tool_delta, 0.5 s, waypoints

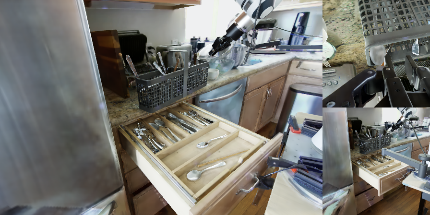R 265 127 891, -60 72 36, -69 -22 -69, 22. Camera 319, -2 44 90, 100 4 0

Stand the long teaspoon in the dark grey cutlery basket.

R575559527488522555501
